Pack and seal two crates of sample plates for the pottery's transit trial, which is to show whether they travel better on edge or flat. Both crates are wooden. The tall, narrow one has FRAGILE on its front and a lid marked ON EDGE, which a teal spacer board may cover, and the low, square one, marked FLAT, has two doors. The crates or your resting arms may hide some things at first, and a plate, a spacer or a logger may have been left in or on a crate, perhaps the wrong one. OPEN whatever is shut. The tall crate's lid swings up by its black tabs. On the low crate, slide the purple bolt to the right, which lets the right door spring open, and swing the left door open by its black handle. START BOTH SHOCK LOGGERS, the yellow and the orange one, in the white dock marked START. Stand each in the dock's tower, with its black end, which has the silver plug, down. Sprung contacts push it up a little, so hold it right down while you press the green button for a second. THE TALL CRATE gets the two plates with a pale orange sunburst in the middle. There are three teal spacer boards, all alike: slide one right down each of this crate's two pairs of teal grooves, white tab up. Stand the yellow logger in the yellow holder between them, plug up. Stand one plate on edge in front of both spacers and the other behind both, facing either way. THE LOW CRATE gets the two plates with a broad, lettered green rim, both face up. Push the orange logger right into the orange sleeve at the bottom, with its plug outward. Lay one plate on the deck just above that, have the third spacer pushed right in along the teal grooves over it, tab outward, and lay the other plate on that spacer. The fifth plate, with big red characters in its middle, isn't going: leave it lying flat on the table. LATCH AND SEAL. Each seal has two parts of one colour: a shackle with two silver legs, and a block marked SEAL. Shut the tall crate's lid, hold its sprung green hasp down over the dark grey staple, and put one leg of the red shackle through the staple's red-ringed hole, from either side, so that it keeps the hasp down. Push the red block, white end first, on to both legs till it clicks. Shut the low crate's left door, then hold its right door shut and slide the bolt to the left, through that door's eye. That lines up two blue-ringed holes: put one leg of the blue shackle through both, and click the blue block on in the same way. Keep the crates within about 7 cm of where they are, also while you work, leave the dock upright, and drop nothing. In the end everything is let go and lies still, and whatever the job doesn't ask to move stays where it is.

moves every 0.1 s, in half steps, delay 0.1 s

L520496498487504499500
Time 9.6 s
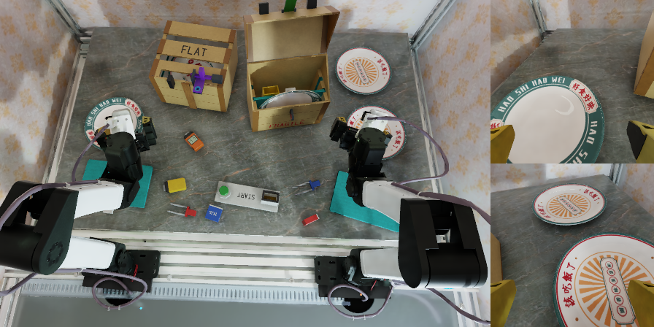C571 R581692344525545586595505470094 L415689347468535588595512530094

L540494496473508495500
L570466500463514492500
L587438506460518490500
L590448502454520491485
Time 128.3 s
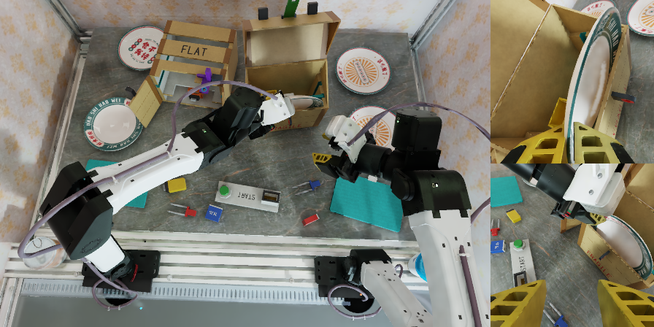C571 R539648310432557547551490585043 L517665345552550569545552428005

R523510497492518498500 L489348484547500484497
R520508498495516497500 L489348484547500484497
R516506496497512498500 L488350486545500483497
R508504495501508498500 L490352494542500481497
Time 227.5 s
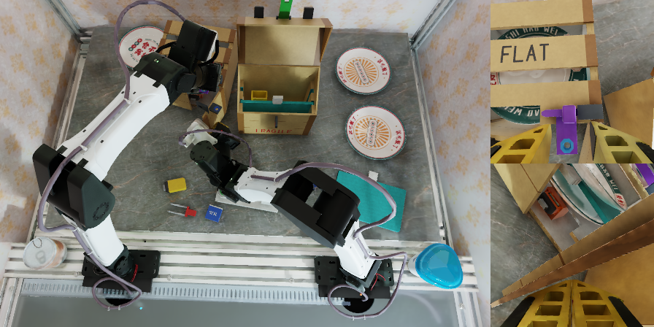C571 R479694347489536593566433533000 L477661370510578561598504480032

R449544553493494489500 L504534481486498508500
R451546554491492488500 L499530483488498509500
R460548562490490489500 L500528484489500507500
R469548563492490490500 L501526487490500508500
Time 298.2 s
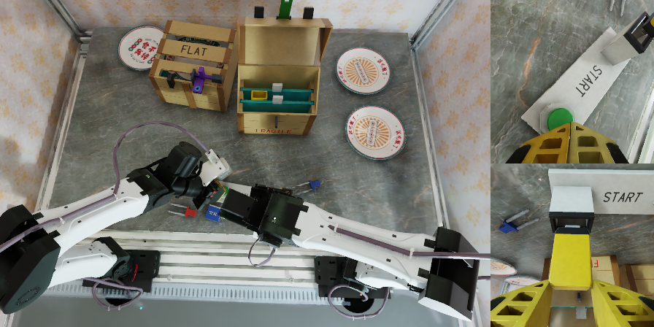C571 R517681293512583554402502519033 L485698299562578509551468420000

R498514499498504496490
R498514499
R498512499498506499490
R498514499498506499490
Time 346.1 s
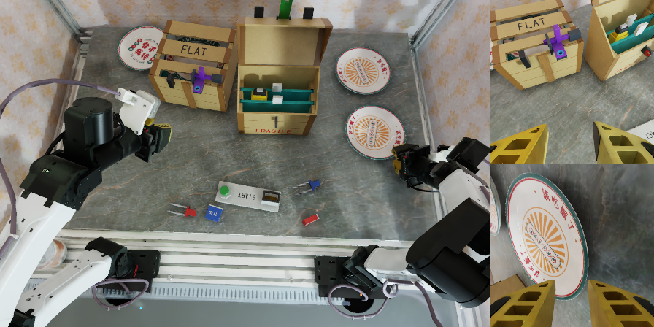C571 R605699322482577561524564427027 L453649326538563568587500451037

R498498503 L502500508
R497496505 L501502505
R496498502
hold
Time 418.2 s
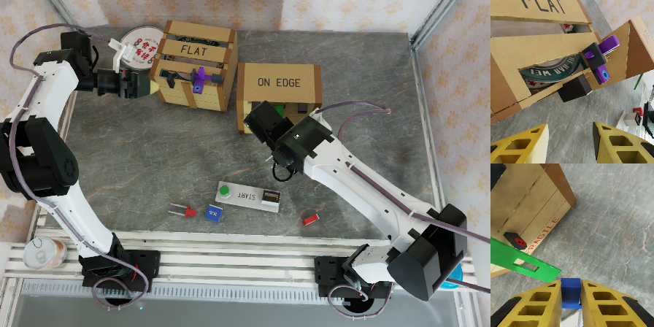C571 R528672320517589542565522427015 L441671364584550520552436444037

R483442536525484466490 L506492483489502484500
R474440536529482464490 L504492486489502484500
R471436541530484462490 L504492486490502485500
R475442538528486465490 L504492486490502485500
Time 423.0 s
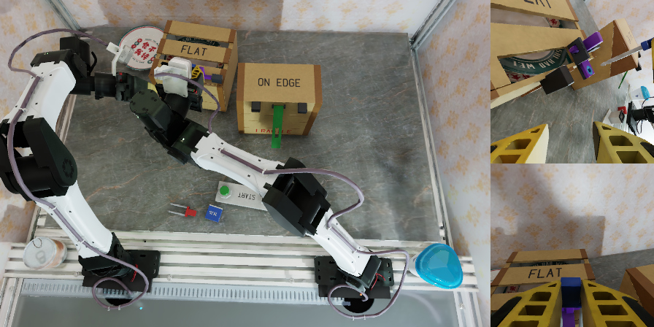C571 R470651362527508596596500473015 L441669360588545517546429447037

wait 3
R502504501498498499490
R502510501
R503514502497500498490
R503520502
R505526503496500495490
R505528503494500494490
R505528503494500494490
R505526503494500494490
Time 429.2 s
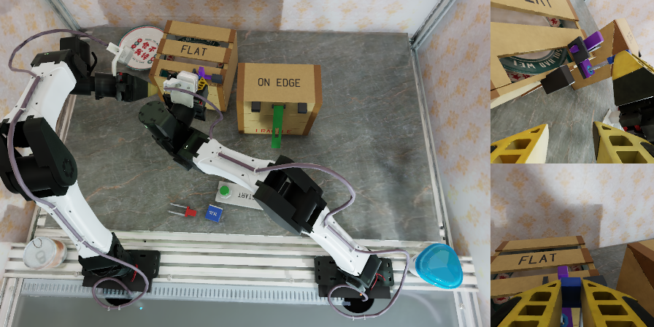C571 R471662362530508595595504469015 L441669360588545517546429447037

R495514504499488506518
R493512503497486505518
R496512502496488502515
R508516498492494493500
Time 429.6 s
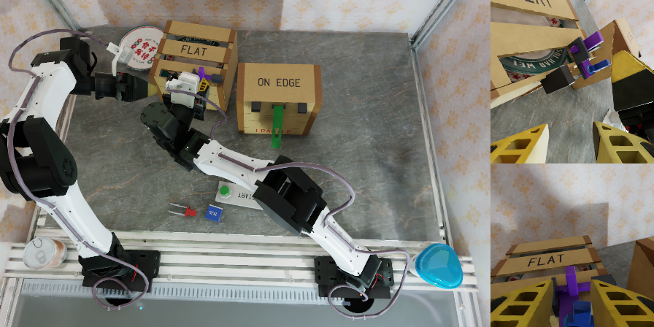C571 R469662362525507597596511474031 L441669360588545517546429447037

R514514497492500490500
R515500498495502492500
R510484468489504491500
R506474440484504492500
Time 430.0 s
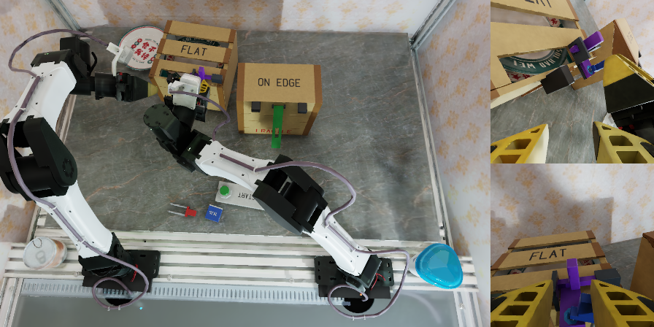C571 R470664363523509597597510476031 L441669360588545517546429447037

R501472444485504493500
R503494429478504498500
R506520417467502501500
R510526429469504500500
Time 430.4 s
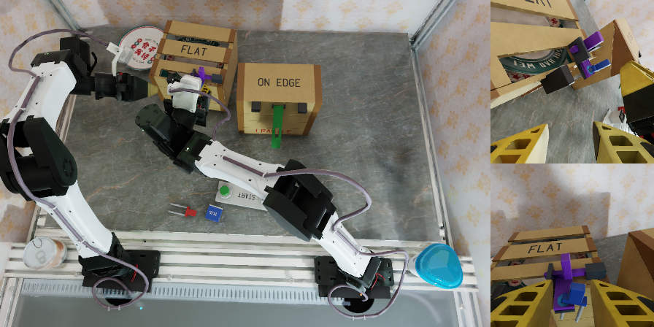C571 R471663356522518596597508476031 L441669360588545517546429447037

R515524420465504504500
R519522414461504507500
R518514424466504505500
R517516414464504506510
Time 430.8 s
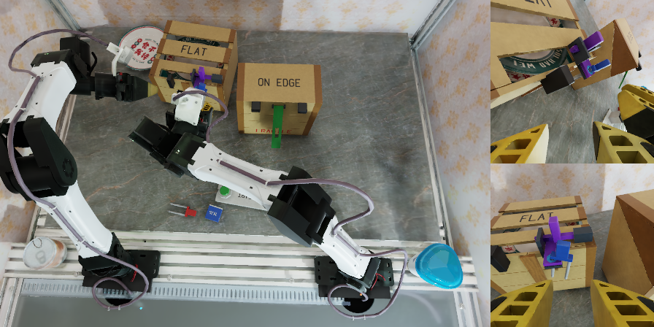C571 R472668347522536590596508473031 L441669360588545517546429447037

R515518409461502507510
R513510424469502505506
R512512418465502504510
R512514414464502506509
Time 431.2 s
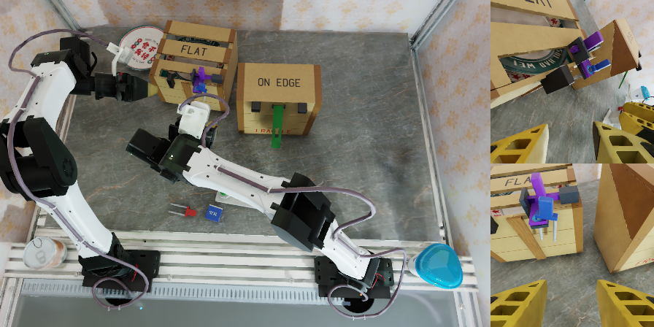C571 R473673336520554582595508471043 L441669360588545517546429447037

R509508426469500505505
R507514418467498504507
R509522412463496503507
R510524422467496501500
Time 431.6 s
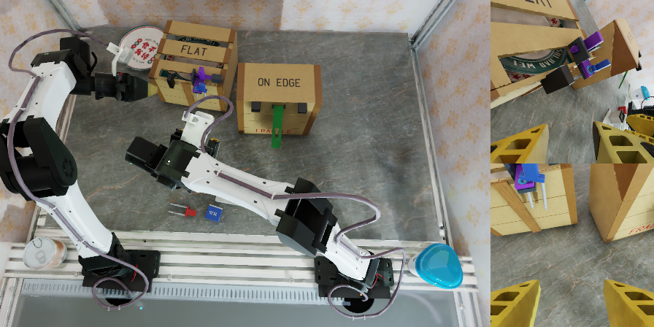C571 R473675326516569571594511469055 L441669360588545517546429447037

R509532415462494501508
R508536409460494501508
R509530424466494498500
R509528415465494500500
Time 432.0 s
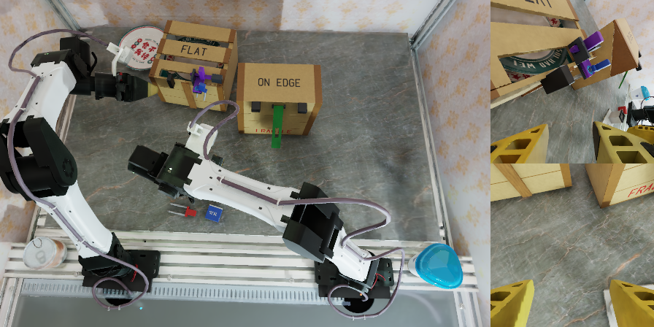C571 R473680316510581557594511469064 L441669360588545517546429447037

R512528409461496502500
R514520422468496499500
R503518420466496505500
R496522414463494511500
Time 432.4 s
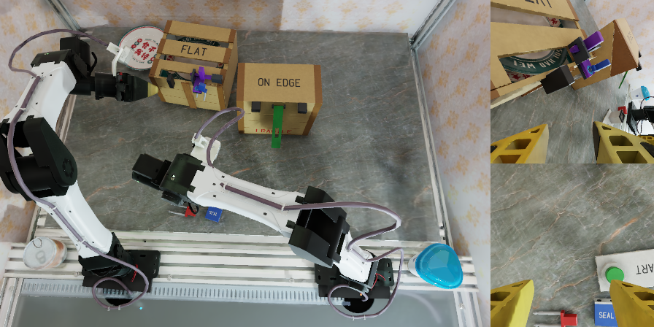C571 R473684306505590542594510468064 L441669360588545517546429447037

R500532400456494511500
R497532396455494513500
R492522420466494510500
R494518429470494510500
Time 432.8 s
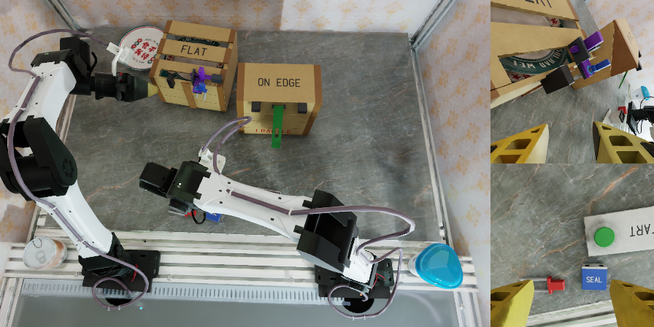C571 R474689294499597522594509467064 L441669360588545517546429447037

R494518436474494508500
R500518437475494506500
R497512451482494503500
R500514465488496500500
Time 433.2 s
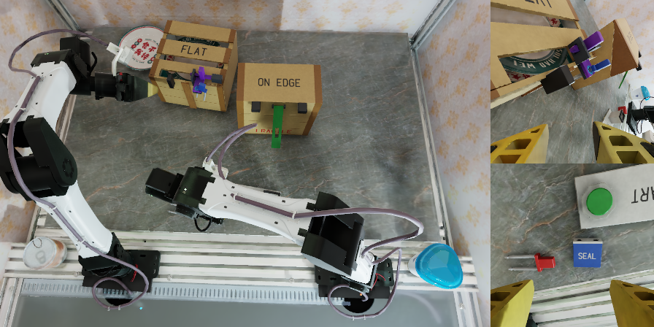C571 R474692286495599509594508466064 L441669360588545517546429447037

R504518474490496497500
R509522477492496493500
R509520482494496494500
R509522485495496492500
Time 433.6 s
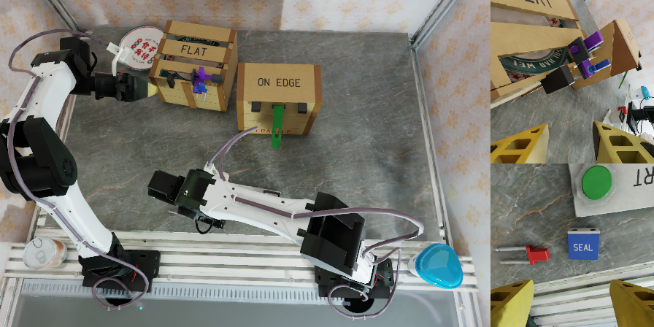C571 R475694283494600503594507466064 L441669360588545517546429447037

R511524486495496492500
R511524486496496491500
R511524486496494491500
R509520489496494491500
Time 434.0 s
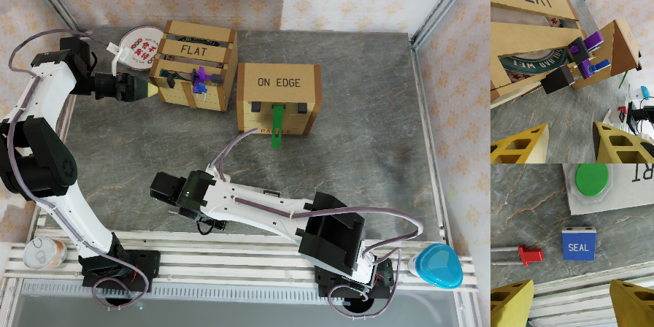C571 R475695282495600502594505466064 L441669360588545517546429447037

R508520491498496492500
R508518491498496492500
R508518491498494492500
R508518491499494490500
R508518491499494490500
R507516492499496490500
R509516493498496492500
R509516493498496492500
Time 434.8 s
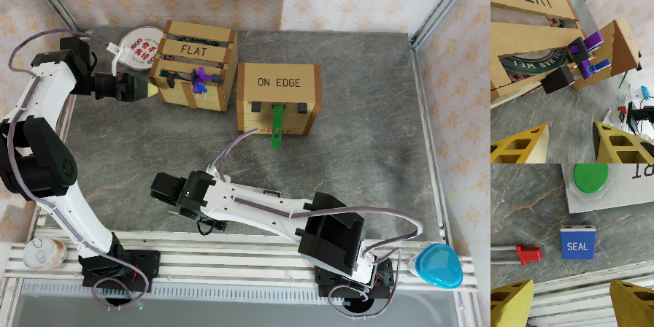C571 R476696282495600501594505466064 L441669360588545517546429447037

R507512492500496493500
R506506494499498495500
R507502497
R507500500
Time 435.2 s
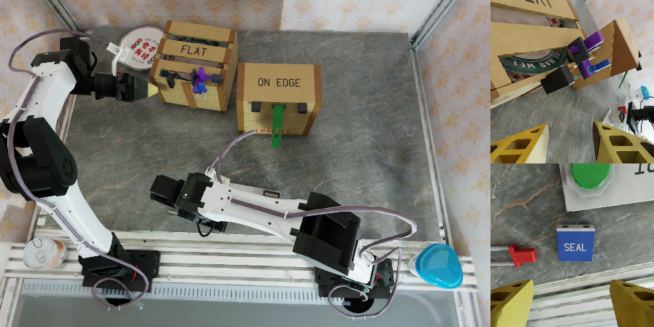C571 R476698281497600500595503468064 L441669360588545517546429447037

R503498502
hold
hold
hold
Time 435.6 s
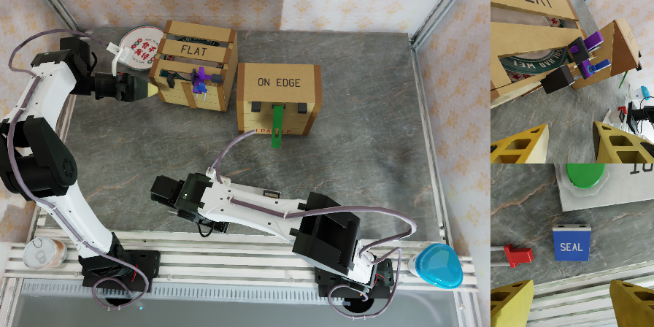C571 R476698280498600499595501468064 L441669360588545517546429447037

R498498503
R498498503
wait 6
R499520509
R500536516501502498500
R500548519
R499546521
R499542521
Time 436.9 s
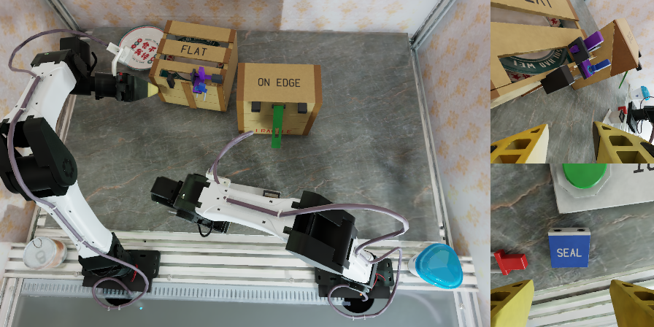C571 R477702281501600498595499468064 L441669360588545517546429447037

R501538517
R502540513503500502500
R502538513
R502536513
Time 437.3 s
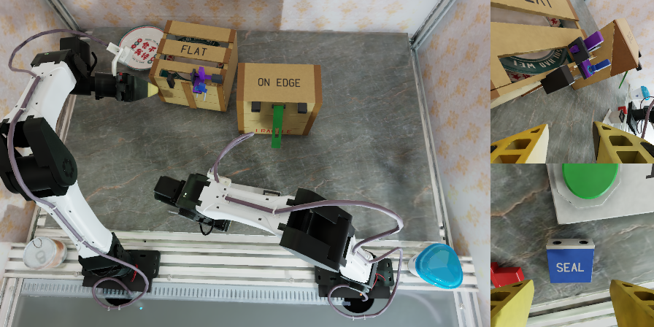C571 R477705282501600498595499468064 L441669360588545517546429447037

R500528507
R499522502504502505500
R498518499503502507500
R498516499504502505500
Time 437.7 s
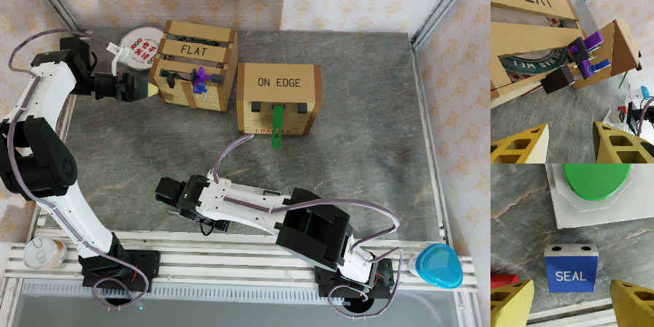C571 R477708282501600498595499468064 L441669360588545517546429447037

R497510501503502507500
R493506503503502507500
R496506502504502505500
R496504502
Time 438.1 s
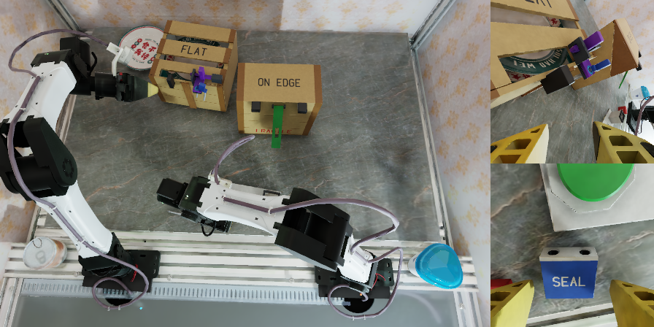C571 R477709282501600499595499468064 L441669360588545517546429447037

R498504503504502505500
R498504503
R498498503
R495494504
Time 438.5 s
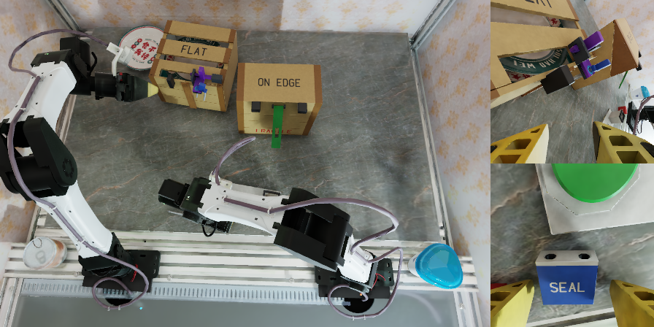C571 R477710282500600499595499468064 L441669360588545517546429447037

R497494505
R498494503
R498494503
R499494502
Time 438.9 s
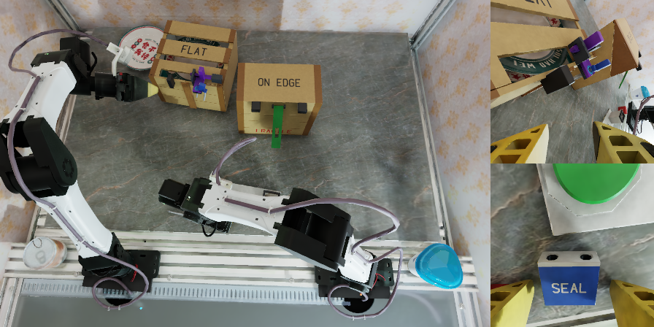C571 R477710282499600499594501467064 L441669360588545517546429447037

R499494502
R498492499500500500484
R496490495499500497484
R496496495498500499491
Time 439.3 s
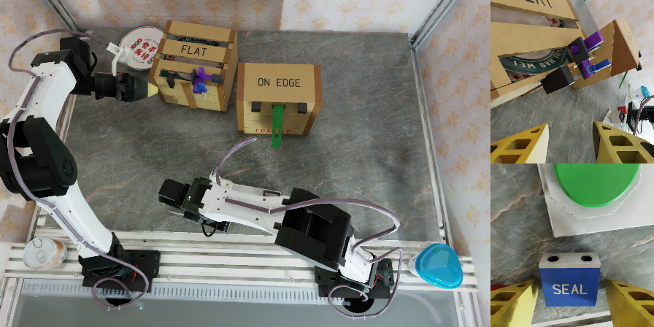C571 R477710282499600500594501467053 L441669360588545517546429447037

R496502495
R494500494498500499460
R496500495498500499460
R496500495498500499464
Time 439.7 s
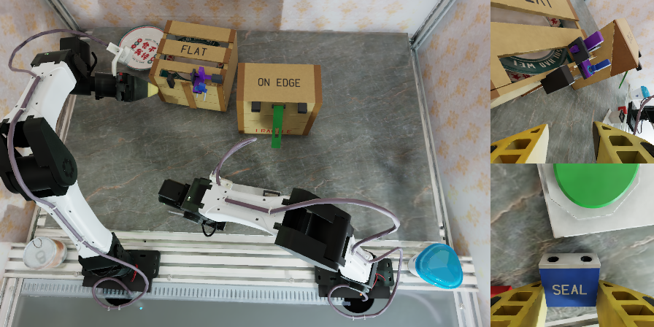C571 R477710282499600501594501466037 L441669360588545517546429447037

R496500495498498499464
R496500495498498499464
R496470495
R498440496499498502490
R499420497
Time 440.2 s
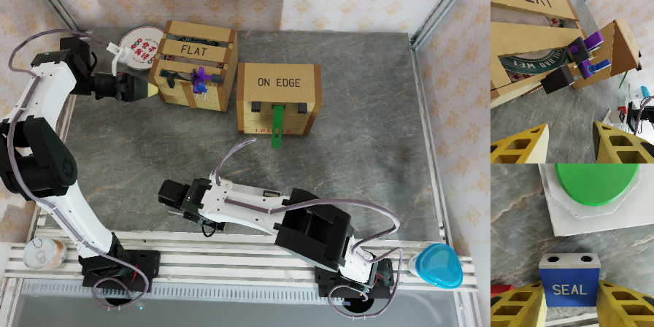C571 R477710282499600501594501466037 L441669360588545517546429447037

R503414499515498498490 L510484499503496514500
R505416503528498491490 L519470495504490528500
R507432511540498484490 L526454495503482542500
R509448524547500479490 L539430493508476549500
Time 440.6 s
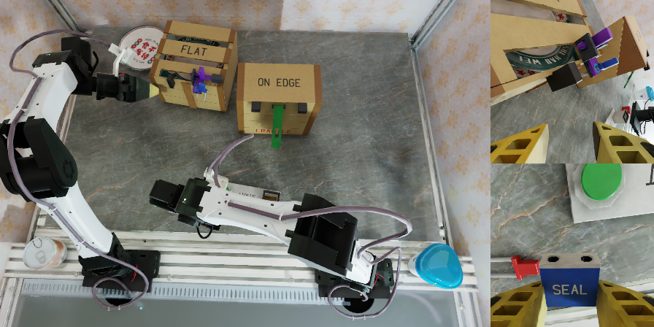C571 R474700283498599510595505468037 L442670360584551517552431450037

R512458542551502477490 L543418502513472552500
R514466555554504476490 L539426509513468552500
R512474566555504475490 L534448506506466552500
R513488571555504470490 L529458506503464553500
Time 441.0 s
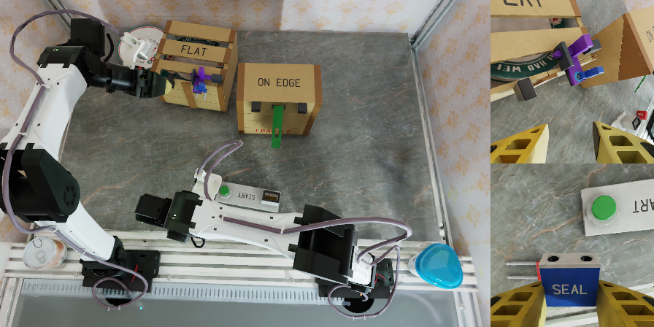C571 R472692287502594534595509470037 L452662358568569523570447452037

R511498583556502468490 L530470509502466555500
R509500594556502468490 L530482509502466555500
R506496602558502470490 L526496511501468557500
R499492607560500473490 L522518511498468557500
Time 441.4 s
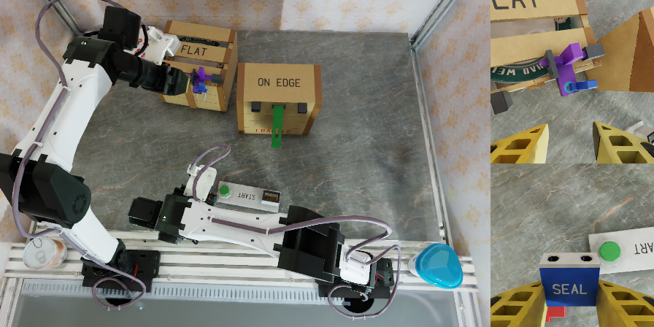C571 R472691297511582557595507471037 L462660358546584529585468458037

R496492615559500475490 L514528511495468558500
R492492621558500477490 L509522508497470556500
R492492598546500481490 L495504509502474543500
R489496596545500483490 L492494509505478538500
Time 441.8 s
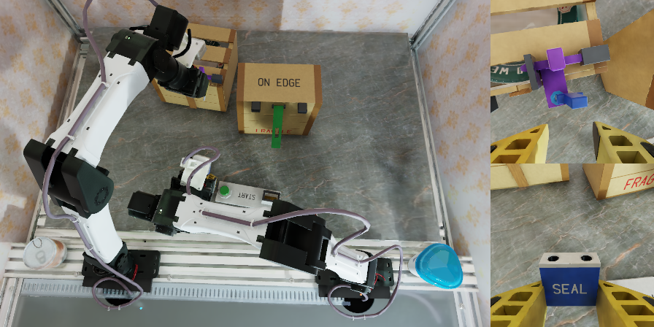C571 R471691310518564575596506472037 L470665358521594528593489465037

R484498596545498483490 L493496508505480538500
R485502591543500484490 L498496511505482534500
R491510600544502482490 L507500509506486529500
R496512603544504477490 L508498507506488525500
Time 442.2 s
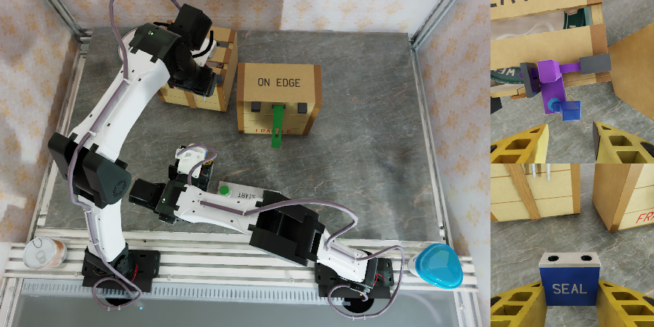C571 R469690321520548586596506474037 L472666360506595529595503469037

R499514588537504480490 L500492512509488520500
R500512589537504480490 L494490510508488514500
R496508591539504482490 L488488504507490511500
R494502587539504486490 L487486506507490509500
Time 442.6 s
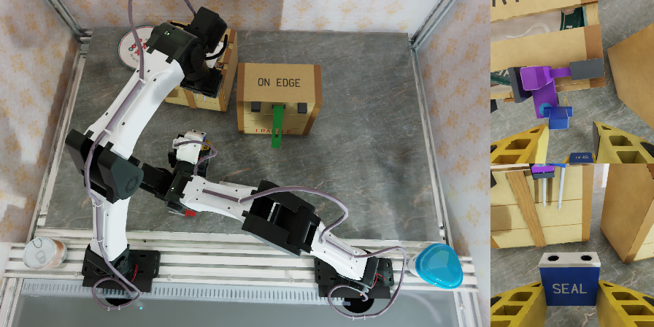C571 R468690334522531593597505476037 L474667360499595530595510471037

R501506584536506487490 L490488505508492507500
R509508575532508486490 L493488508509492505500
R512510566527508486490 L494490506507494504500
R515510556522508487490 L498492503505496503500
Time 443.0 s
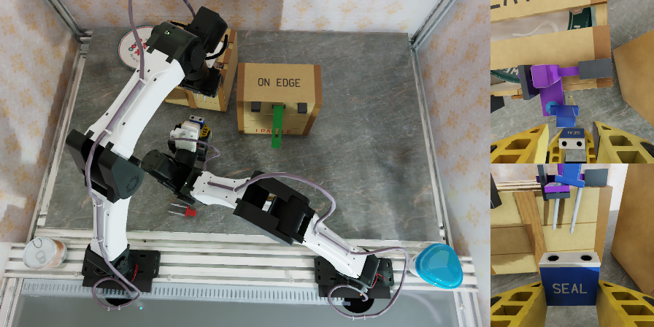C571 R467691346523514596597504476037 L473666360496595531596513473037

R514510539515506490490 L500492504
R511508532513504494490 L499492502501500498500
R506508529511502497490 L499494502
R503512530510502499490 L498500499498502496500
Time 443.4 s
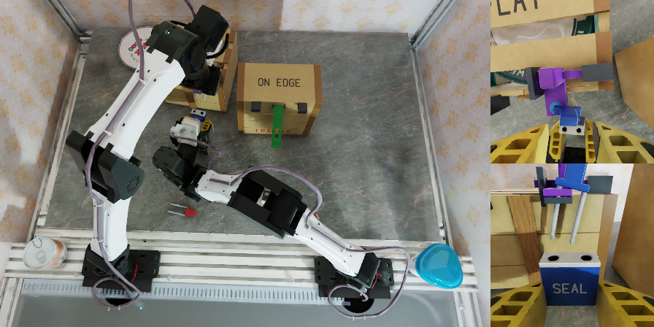C571 R468691350525506597597500475037 L473665361495594533596514475037

R501514533509502501490 L498498499
R503512534509502501490 L497500498498504496500
R503514534509500501490 L498498499496506495500
R502514532507500500490 L499498497496506495500
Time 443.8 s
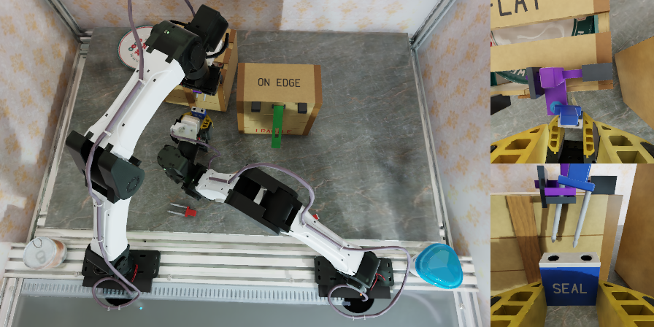C571 R468692353526502596596500474037 L473664361495594533596514475037

R501516526506498501490 L499498497496506495500
R499514521 L499498497498506496500
R499512518 L499498497498506496500
R498512515 L499498497498506496500
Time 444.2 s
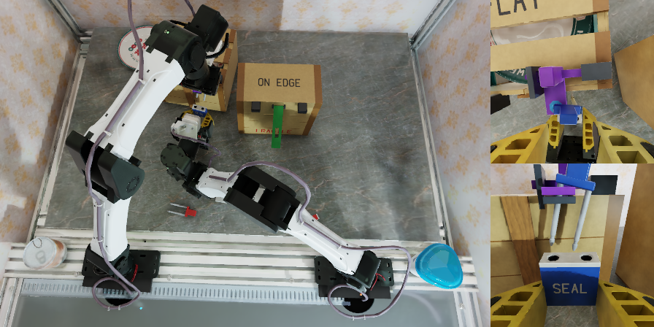C571 R468692354527500596596501473037 L473664361495594533596514475037

R498514515 L498498499498504496500
R501514514
R498510511 L497498501
R496502507
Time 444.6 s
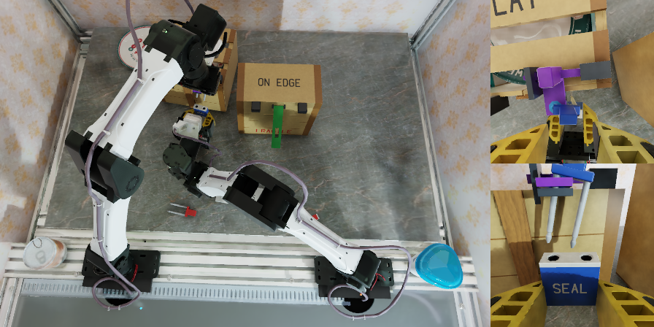C571 R469694356528500596596501472037 L473665361497595532595512473037

R492496502
R493496500
R494498499
hold
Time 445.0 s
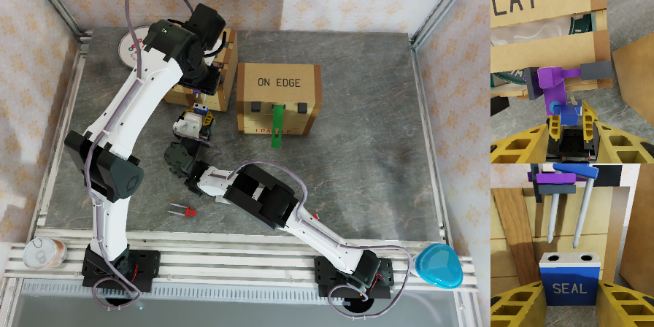C571 R469694357527499596596502473037 L473665361497595532595512472037

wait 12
L501508503501504503500
L500516507503506507500
L500522512504508509500
L501518517507508509500
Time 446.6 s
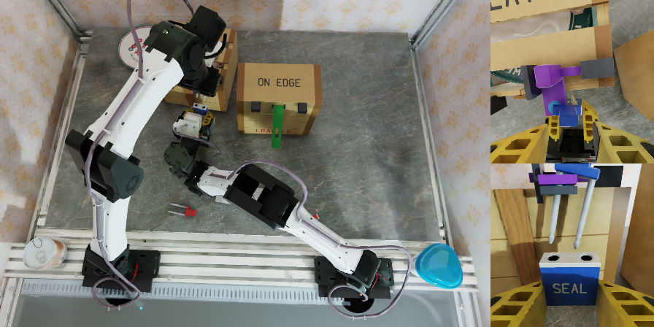C571 R469694357527499596596502473037 L473667360496595530595513472037

L501510522508508510500
L498512522508508510500
L498512520507506511500
L496512514504506512500
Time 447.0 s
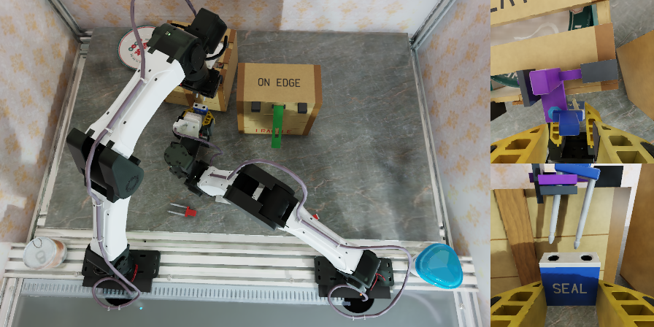C571 R469694357527499596596502473037 L472668361495595531594515469037

L493510508503504514500
L496510507503502514500
L497510505503502511500
L500512504501502510500
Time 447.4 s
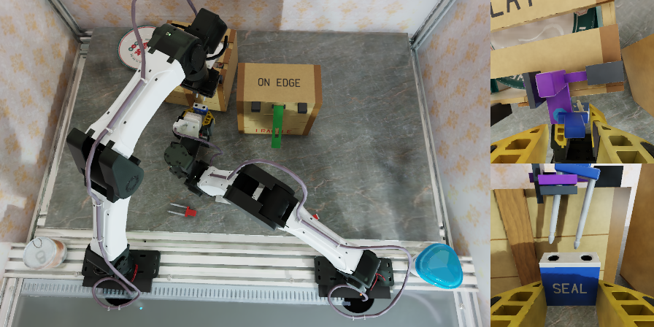C571 R469694357527499596596502473037 L472668362493594533593518469037

L501512503501502510500
L501512503500502507500
L501512503500502507500
L501512503499502506500
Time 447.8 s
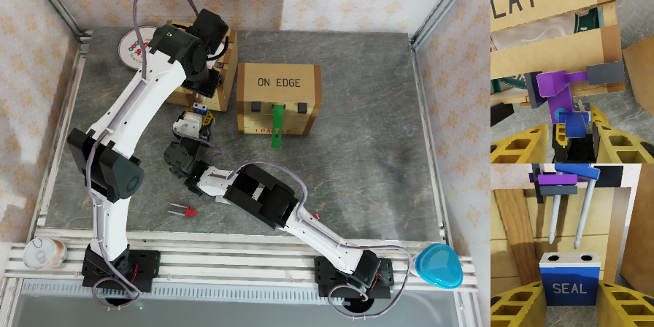C571 R469694357527499596596502473037 L472668362491594533593520469037

L501512503499502506500
L501512503
L501512503
L501510503
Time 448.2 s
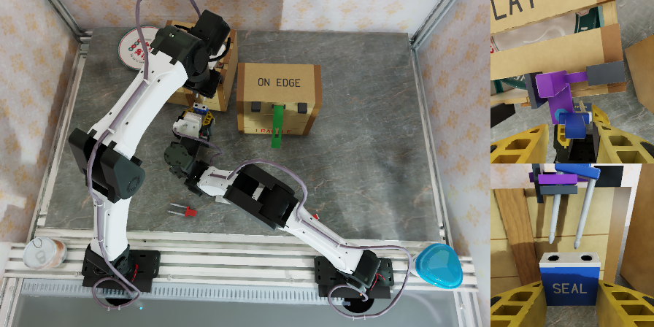C571 R469694357527499596596502473037 L472668362490594534592522468037

L502504501
hold
L500494500
L500496500
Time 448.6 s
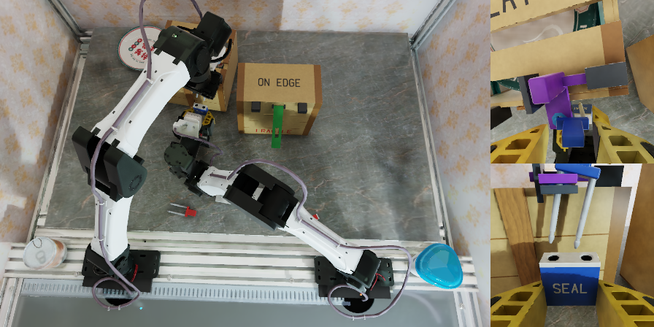C571 R469694357527499596596502473037 L472670363489594533592522467037

hold
hold
hold
L500500500501500498464
L500500500501500498464
